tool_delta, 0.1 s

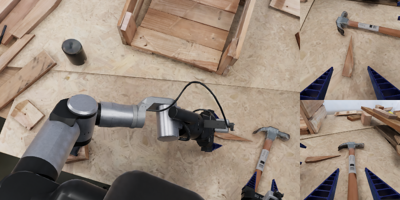R 387 1028 -9, 36 40 84, 92 0 -40, 61. L 255 1061 144, 76 64 -8, -11 0 -99, 79. Camera 1120, 0 97 25, 100 0 0

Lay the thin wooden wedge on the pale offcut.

R500500500500500500501 L496500507500500500487
